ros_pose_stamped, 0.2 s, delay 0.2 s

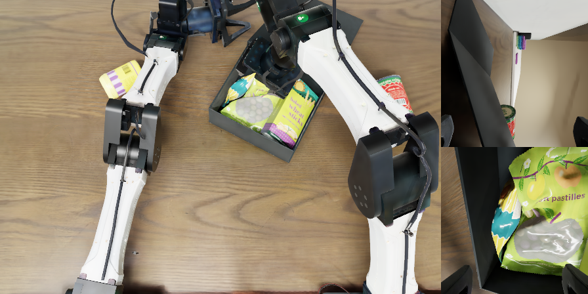R 442 -40 123, 16 27 -95, -45 -84 -31, 65. L 630 -32 84, 21 -97 -8, 3 -7 100, 86. Camera 22 39 913, 33 0 -94, -1 -100 0
right_pose: {position: {x: 0.4420, y: -0.0398, z: 0.1233}, orientation: {x: -0.957, y: 0.243, z: -0.044, w: 0.151}}
right_gripper: {position: 0.0655}
left_pose: {position: {x: 0.6304, y: -0.0315, z: 0.0836}, orientation: {x: 0.728, y: 0.084, z: 0.068, w: 0.676}}
left_gripper: {position: 0.0865}

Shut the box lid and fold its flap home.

right_pose: {position: {x: 0.4399, y: -0.0368, z: 0.1161}, orientation: {x: -0.957, y: 0.250, z: -0.027, w: 0.146}}
right_gripper: {position: 0.0669}
left_pose: {position: {x: 0.6302, y: -0.0315, z: 0.0836}, orientation: {x: 0.728, y: 0.084, z: 0.068, w: 0.677}}
left_gripper: {position: 0.0872}
